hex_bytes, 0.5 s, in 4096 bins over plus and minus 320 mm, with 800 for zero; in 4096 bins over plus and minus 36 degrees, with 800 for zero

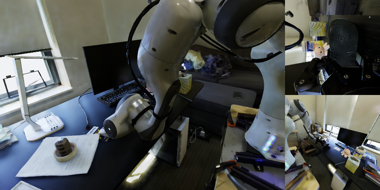R 29 435 680, 47 34 81, -13 94 -31, 67. Camera 499, -2 44 90, 100 5 0

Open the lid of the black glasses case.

7FD7FF7FE8107F8800B38
